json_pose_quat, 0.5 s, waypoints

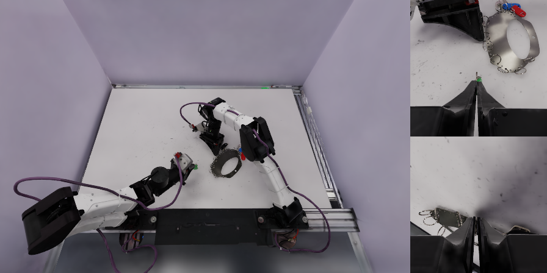R 305 -43 18, -36 15 -92, 71 -59 -38, 2. L 199 60 103, 67 -70 -25, -72 -69 -1, 4. Camera -110 11 854, 52 -1 -86, -1 -100 0
{"right": {"position": [0.305, -0.043, 0.018], "rotation": [0.150, -0.882, -0.427, 0.133], "gripper": 0.002}, "left": {"position": [0.199, 0.060, 0.103], "rotation": [0.236, 0.725, -0.311, 0.566], "gripper": 0.004}}

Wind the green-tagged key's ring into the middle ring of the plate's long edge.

{"right": {"position": [0.294, -0.050, 0.017], "rotation": [0.132, -0.872, -0.444, 0.161], "gripper": 0.000}, "left": {"rotation": [0.236, 0.726, -0.311, 0.566], "gripper": 0.000}}
